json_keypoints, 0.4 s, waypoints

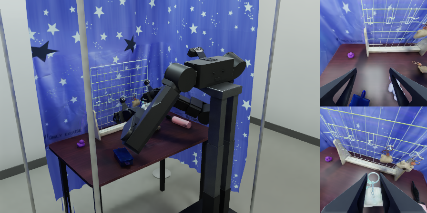R 510 43 256, 87 21 -45, 28 -96 9, 29. L 430 281 208, 89 0 -46, 0 -100 0, 79. Camera -984 1163 881, 72 -61 -34, -65 -76 0
{"right": {"points": [405.9, 17.4, 310.4, 503.1, 66.3, 254.1, 516.8, 19.2, 258.4]}, "left": {"points": [323.2, 281.6, 262.8, 429.6, 231.7, 207.7, 430.0, 330.7, 207.8]}}

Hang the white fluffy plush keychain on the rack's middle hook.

{"right": {"points": [439.1, 50.4, 321.1, 538.1, 105.1, 274.7, 553.9, 62.1, 281.0]}, "left": {"points": [323.2, 281.6, 262.9, 429.6, 230.9, 207.9, 430.1, 331.2, 207.9]}}
